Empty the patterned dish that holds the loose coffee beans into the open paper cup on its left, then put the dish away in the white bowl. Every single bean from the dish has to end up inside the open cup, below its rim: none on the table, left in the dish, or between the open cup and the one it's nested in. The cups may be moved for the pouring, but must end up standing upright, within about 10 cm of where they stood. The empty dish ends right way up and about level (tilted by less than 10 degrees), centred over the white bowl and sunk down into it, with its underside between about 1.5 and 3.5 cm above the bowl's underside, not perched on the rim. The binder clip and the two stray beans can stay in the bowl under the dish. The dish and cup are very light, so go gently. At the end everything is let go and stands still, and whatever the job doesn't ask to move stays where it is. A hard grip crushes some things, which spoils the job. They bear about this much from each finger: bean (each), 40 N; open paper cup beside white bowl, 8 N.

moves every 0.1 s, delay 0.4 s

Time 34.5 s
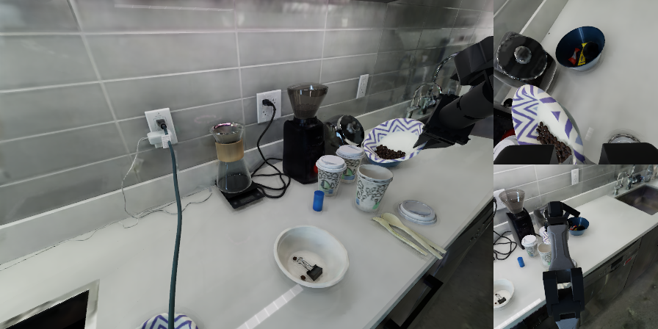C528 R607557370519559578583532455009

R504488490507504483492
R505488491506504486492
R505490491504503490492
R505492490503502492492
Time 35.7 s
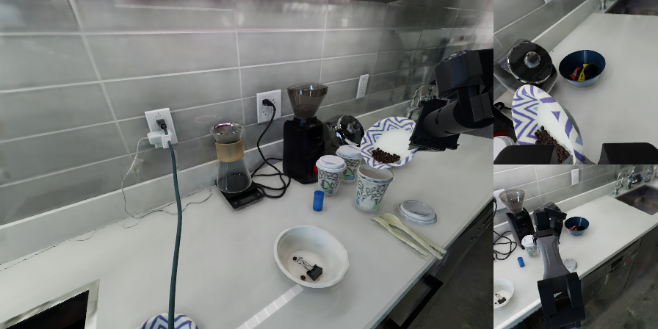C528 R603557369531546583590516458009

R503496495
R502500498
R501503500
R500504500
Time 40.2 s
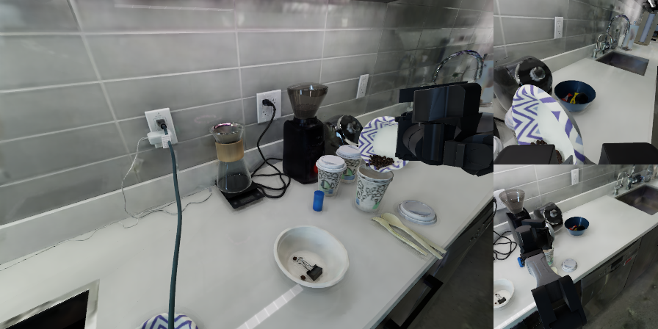C528 R597554366544515589590484458009

R503492492504503494492
R503495492503502493492
R503496492503502492492
R502496492503502492492
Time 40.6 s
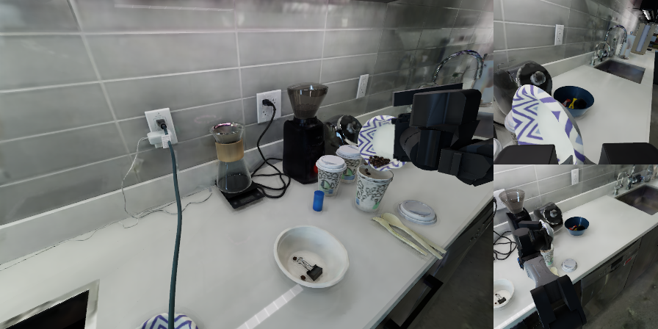C528 R596553365545510589588481457009

R501495492504503491492
R501495492504503491492
R501498492504503490492
R501501492503503489492
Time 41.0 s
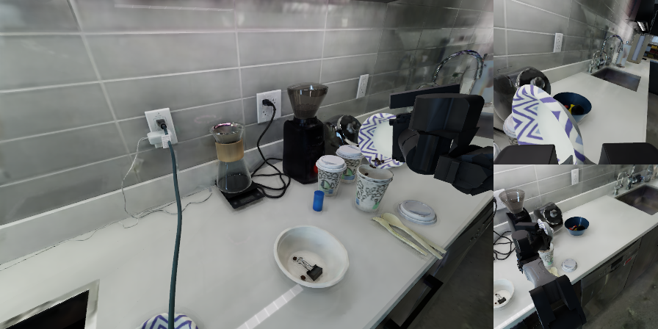C528 R596551365546503589587478456009

R499506493502503488492
R498510494500503488492
R499513496498502490492
R500516497496502492492
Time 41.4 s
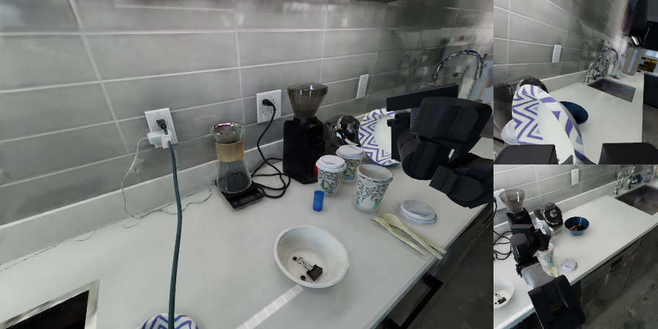C528 R594548363546494589585475454009

R501517498496502494492
R500520499495501495492
R500522499494501496492
R501521499494501496492
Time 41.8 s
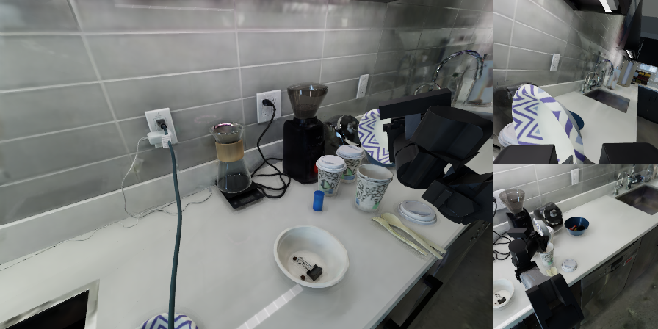C528 R593547362546488588583470453009

R501518499494501497492
R501518499494501497492
R501518499494501497492
R502518499494501497492
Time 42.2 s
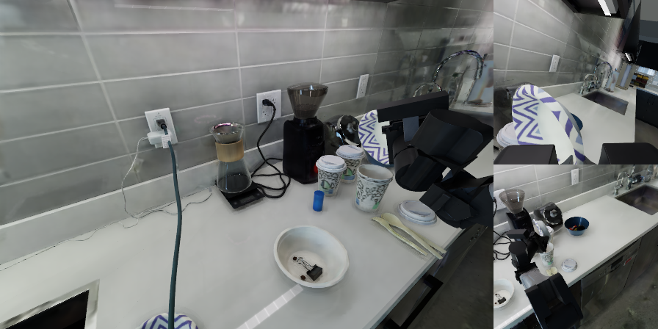C528 R593548362546486588582469452009

R501517500495501497492
R501513500495501497492
R501507500497501498492
hold
hold
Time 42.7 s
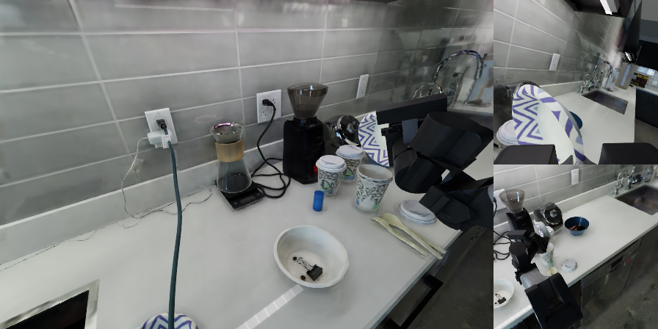C528 R593550361546487588582468453009

hold
hold
R498497500500499505492
R496493500500498511492
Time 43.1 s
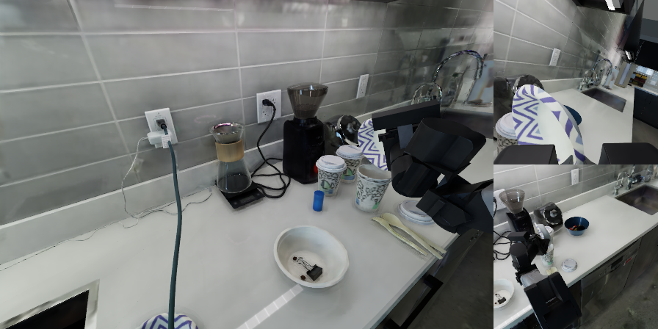C528 R593552361547489588581465453009

R491485497499497518492
R487472494499497524492
R481465488498497528492
R478471482496497530492
R476488477491496528492
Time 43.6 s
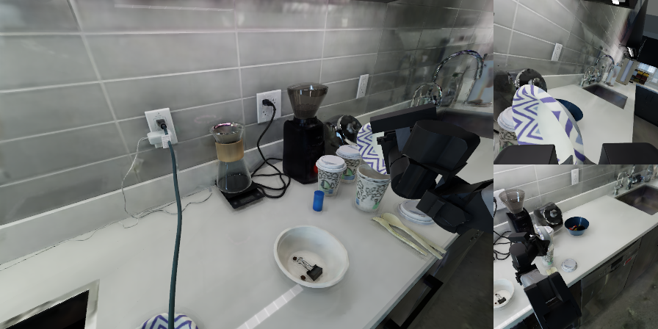C528 R592557362546496589582464456009

R475503475486495526492
R474509473484495525492
R473507472484494526492
R471504471485494526492
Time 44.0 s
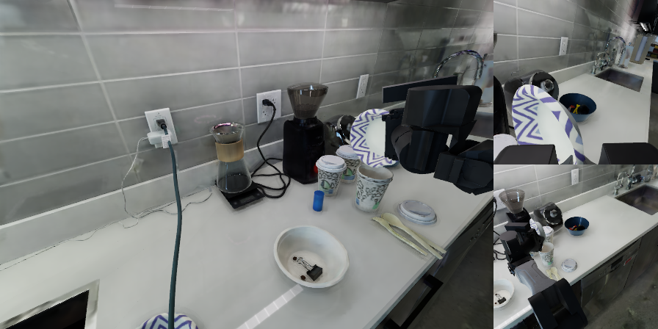C528 R586547359543509590590485459009

R471503471485494527492
R470504471485494527492
R469504471485494527492
R468504471484495527492
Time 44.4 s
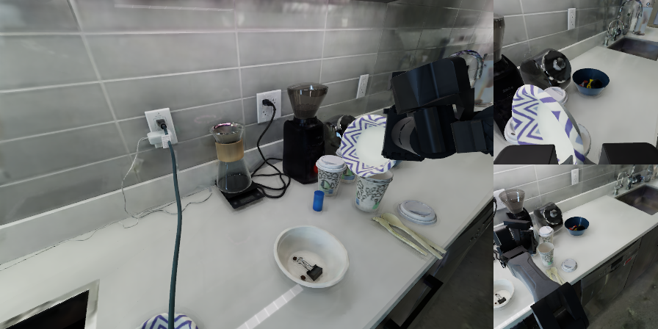C528 R578550352535531588593497464009

R466503471484495528492
R466503472484495528492
R465506472484495528492
R462510471485496528492
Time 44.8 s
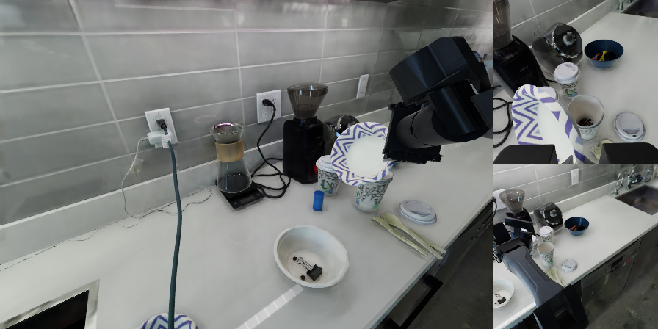C528 R571552345522550584594512468009

R459510470486496529492
R456511470487496529492
R456515468487496530492
R468507475491498524492
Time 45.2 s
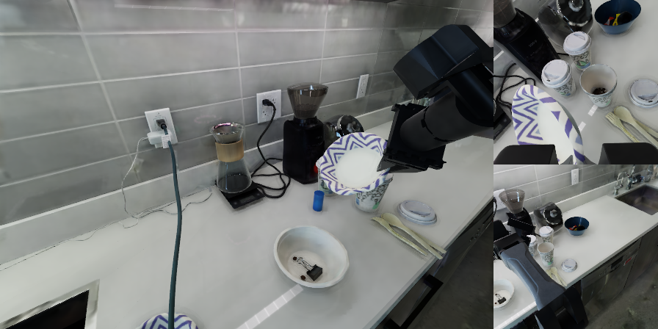C528 R564554338509563577591526468009

R467500477493498525492
R462494479495498528492
R467490484498499525492
R464493484497498526492
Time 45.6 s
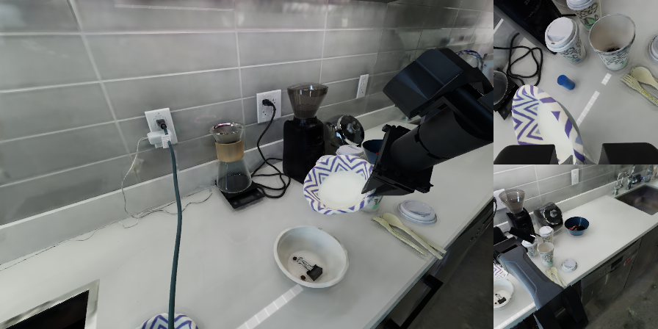C528 R554563330494575566586538466009

R461493486497497528492
R463500486497496530492
R465503488497496529492
R471494495500497525492
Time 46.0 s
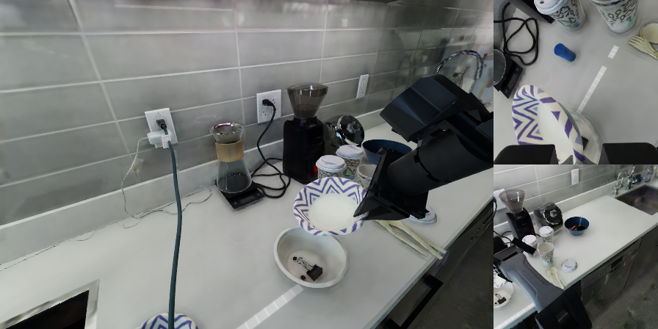C528 R547570322481580557580547462009

R475489500501498522492
R479486504503499520492
R484490503502500518492
R487491502501500516492
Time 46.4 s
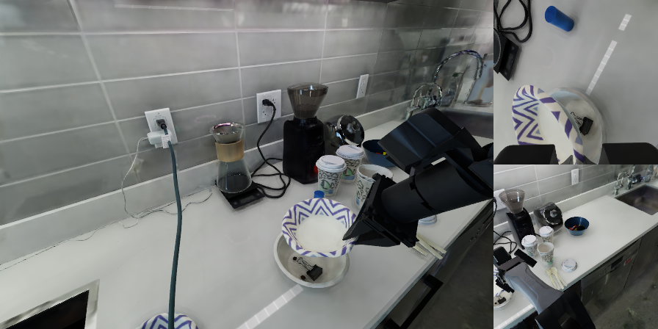C528 R541580315467581548573555458009

R489485504503500515492
R491482506504501513492
R494483507504502511492
R496484506503502510492
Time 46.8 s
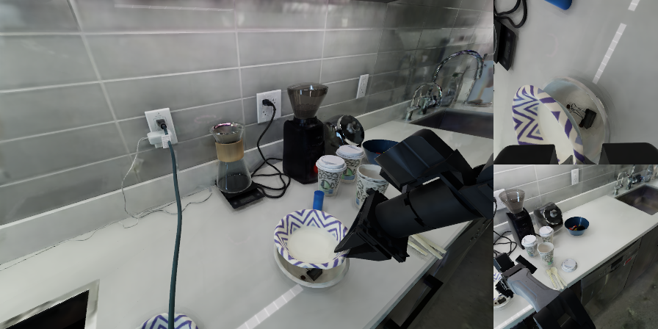C528 R537584313459580545569559458009

R497485505502502509492
R498487505502502508492
R498487505502502508492
R497486506502502508492
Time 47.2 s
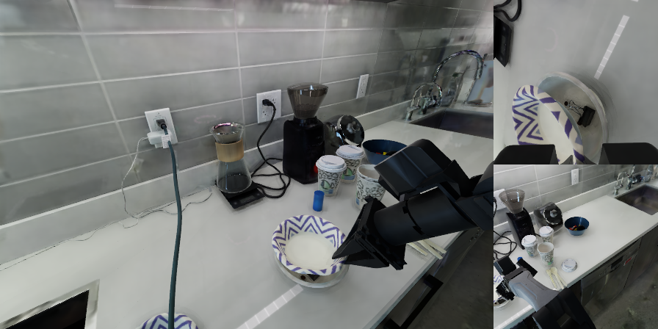C528 R537586313456579544567561457009

R496484506503502508492
R496482507503502509492
R495482507503502509492
R495482507504502509492
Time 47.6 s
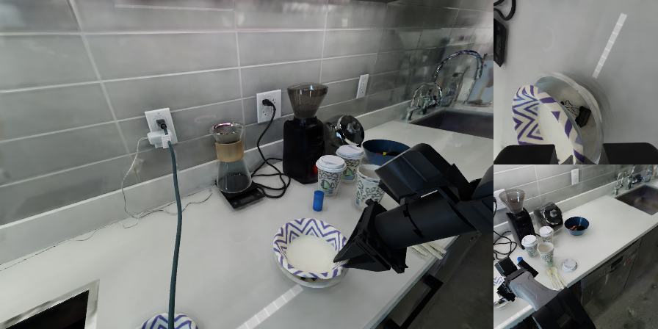C528 R537588312457580543567560456009

R495482507504502508492
R496483506503502507492
R497487505503501505492
R498492503501500503492
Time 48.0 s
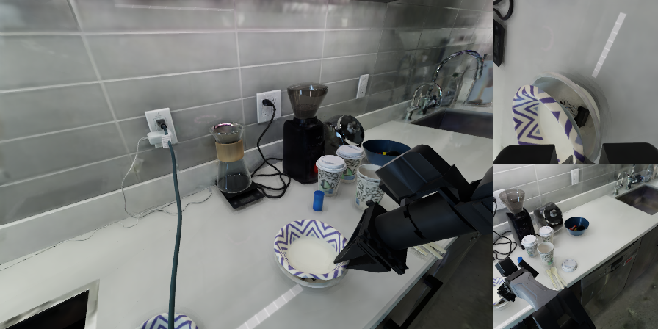C528 R537588312456579543566561456009

R499496501
hold
hold
hold
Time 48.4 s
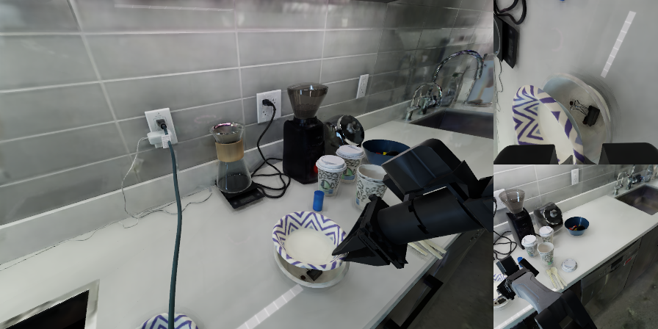C528 R536584314452575545562565457009

hold
R501503501
R502506501499500498492
R503511502498501497492
R503515502497501496492
R503518502497501495492
R503518502497501495492
R503521502496501495492
R504522502496501495492
R504524502496501494492
R504522501496501495492
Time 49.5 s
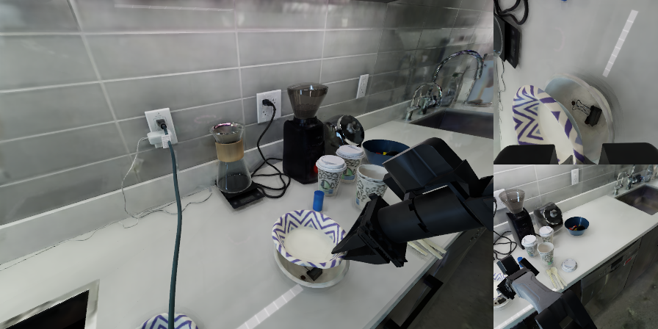C528 R536584314452575545562566456009

R504522501496501495492
R504522500497501495492
R504521500497500495492
R504520500497500495492
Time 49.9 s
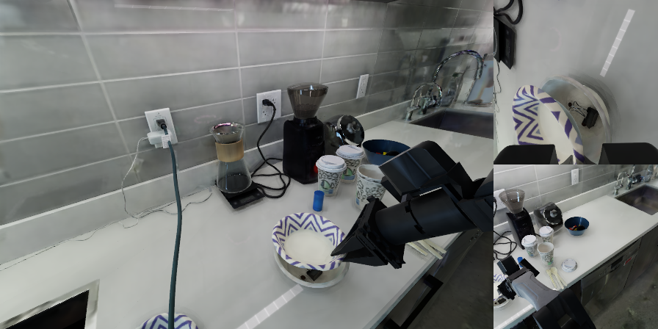C528 R536586314453577544562564455009

R504520500497500495492
R504519500497501495492
R504518500498500495492
R504518500498501495492
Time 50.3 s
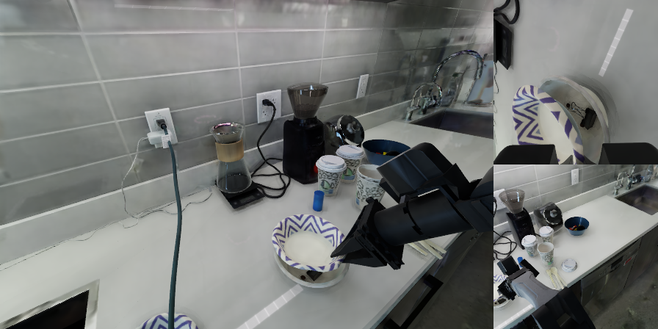C528 R536587314453577543563564455009

R504516500498501496492
R503511500499500497492
R501505500
hold
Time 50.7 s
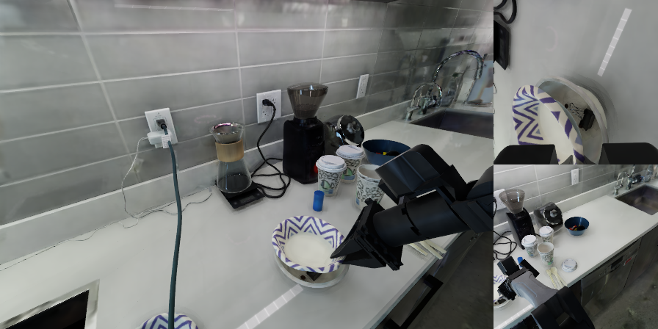C528 R536589314454578542563562454009

hold
hold
hold
hold
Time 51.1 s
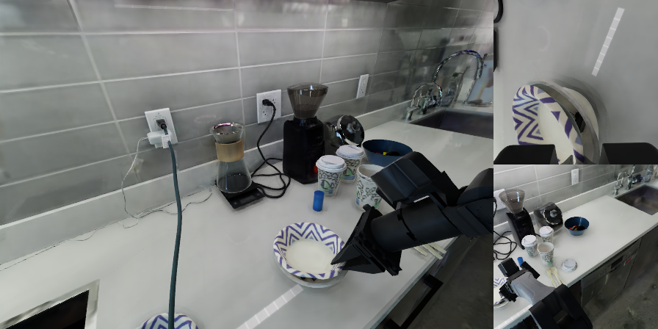C528 R537591314456580541564560452009

R499500500500500500514
R499499500
R499498501500500500508
R498496501499500500492
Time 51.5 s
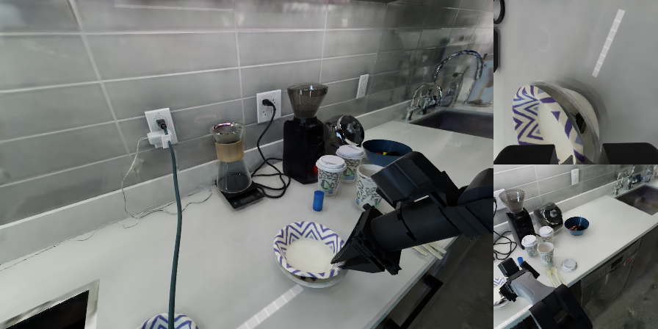C528 R537591314456580541565560453009

R500493499
R502488497
R505484495
R507479492
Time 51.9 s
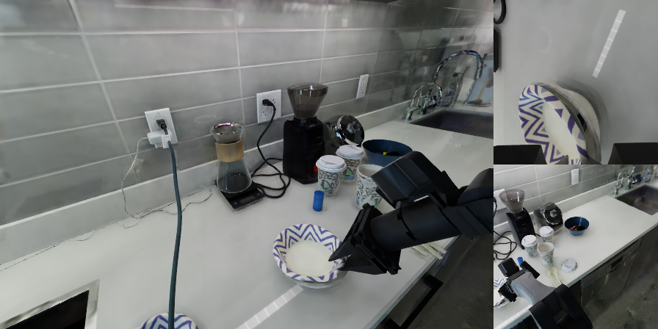C528 R537591314456580542565560453016

R510471489500500500506
R512464488500500500506
R515454487501500501518
R517448485501500501514
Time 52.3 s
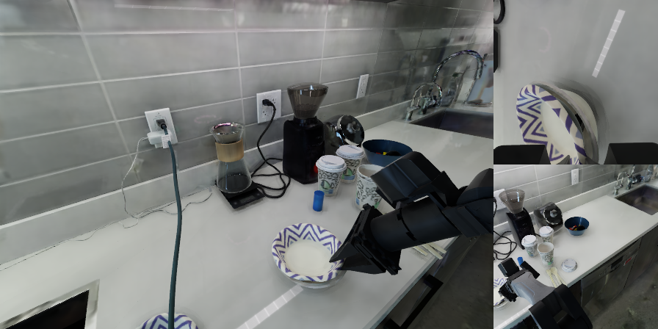C528 R538591314457580541565559453016

R519442483500500500532
R519438480499500500523
R517445481498500499528
R517455480497500499511
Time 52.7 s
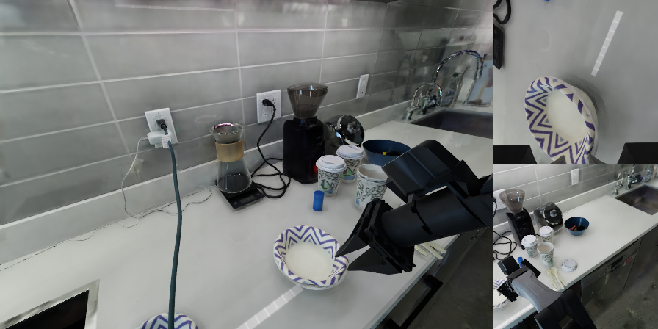C528 R541583312457579542565560453038

R514474481495500498508
R512486483495500498500
R509491486496500499500
R507490489
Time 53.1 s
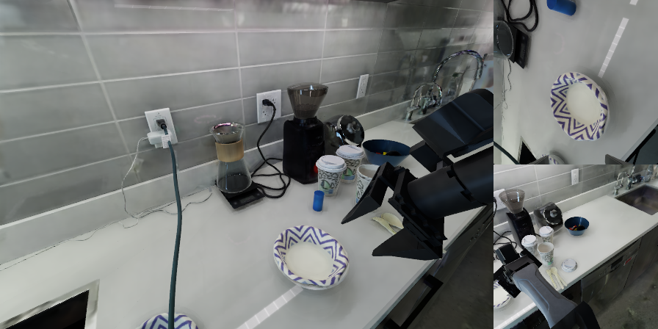C528 R543568311456577545564563455071

R506488491
R505487492
R504487493
R502489495
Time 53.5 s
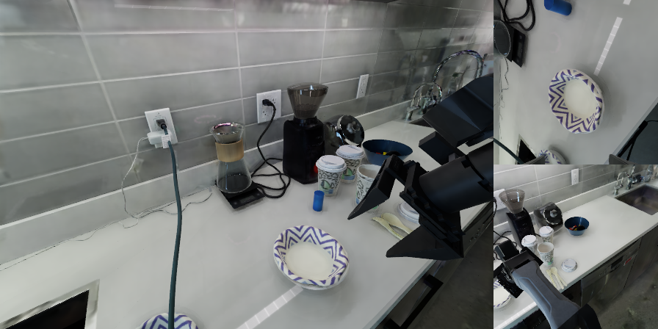C528 R545566308458580543565559453075

R500494496
R499500498
R499502499
hold
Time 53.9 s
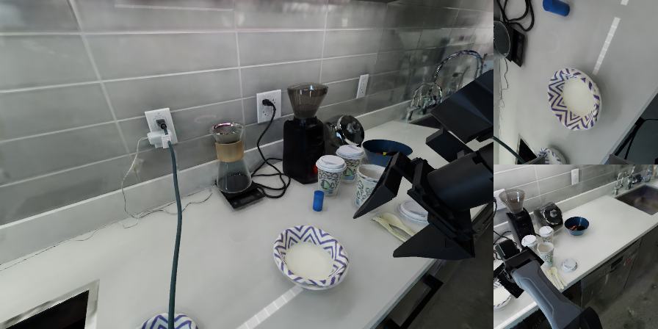C528 R546563307458580543565560453075

hold
hold
hold
hold
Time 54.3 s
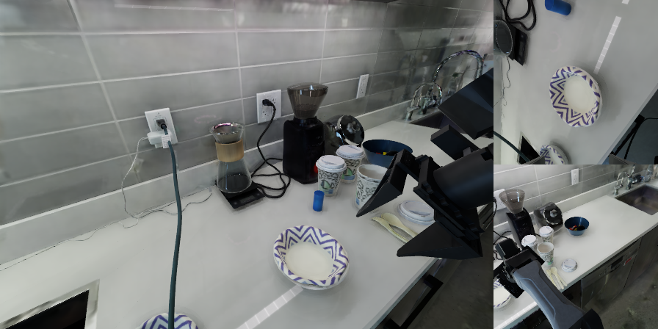C528 R547562306457580542565560453075

hold
hold
hold
hold
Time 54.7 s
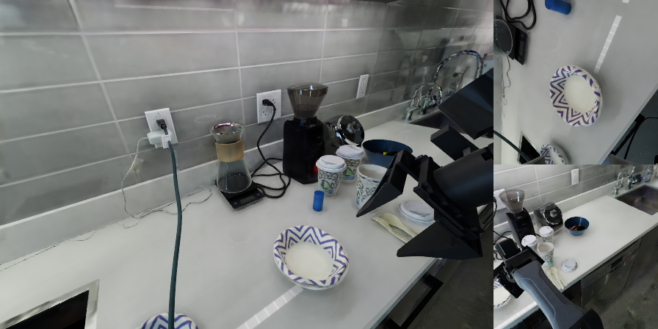C528 R546562306457580542565560453075

hold
hold
hold
hold
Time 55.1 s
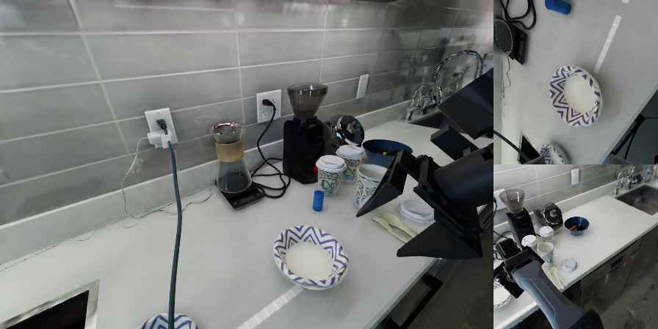C528 R546562306457580542565560453075

hold
hold
hold
hold
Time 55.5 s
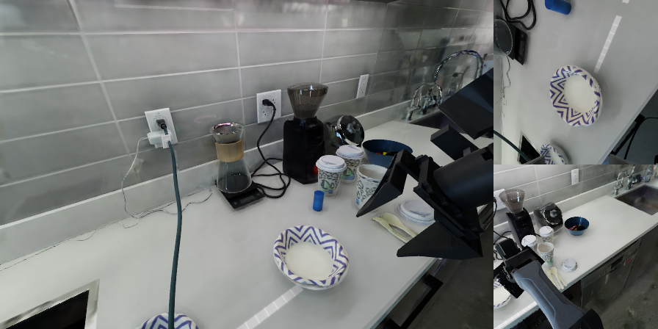C528 R546562306457580542565560453075

done
